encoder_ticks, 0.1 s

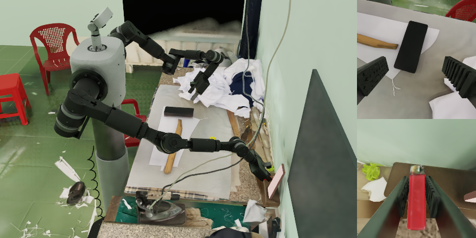R joints -28 92 44 -22 28 39 16, 841 -184 38, 64 8 -76, 13 -99 0, 23. L joints -127 -62 131 -93 -76 122 114, 418 405 130, -54 -14 -83, -25 97 0, 80. Camera 541 -1560 1297, -9 82 -56, 99 10 0
1726,3092,2554,1798,2370,2493,2232,23,602,1341,3542,991,1181,3437,3344,80

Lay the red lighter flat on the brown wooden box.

1727,3095,2559,1805,2373,2492,2227,0,602,1341,3542,991,1181,3437,3344,80
